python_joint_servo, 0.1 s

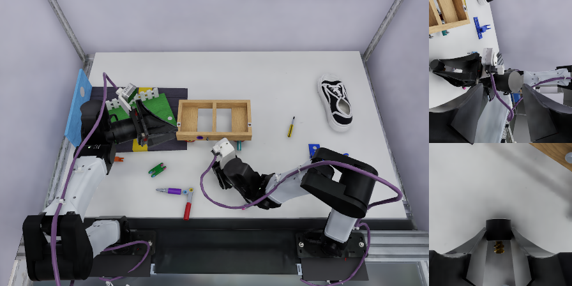R joints 62 101 33 35 21 13, 234 16 21, 68 53 -51, 61 -79 0, 29. L joints 1 63 35 10 65 -59, 252 149 238, 42 -90 -15, -18 -24 95, 52. Camera -181 12 955, 48 2 -88, 1 -100 -2
right.servo_j([1.075, 1.757, 0.569, 0.614, 0.359, 0.228])
right.gripper.move(0.029)
left.servo_j([0.018, 1.101, 0.615, 0.175, 1.140, -1.021])
left.gripper.move(0.052)

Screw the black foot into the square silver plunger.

right.servo_j([1.038, 1.599, 0.580, 0.480, 0.264, 0.148])
right.gripper.move(0.018)
